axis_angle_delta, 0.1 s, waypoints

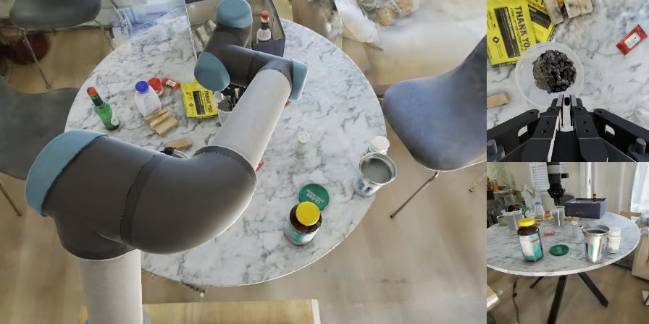R 671 -101 161, 1 0 -100, 4 -100 0, 7. Camera 60 -114 943, 46 0 -89, -1 -100 0

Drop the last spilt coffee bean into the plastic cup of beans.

position: 2.1 0.3 -0.4; rotation: 0.31 0.30 0.90 0.6; gripper: 0.0
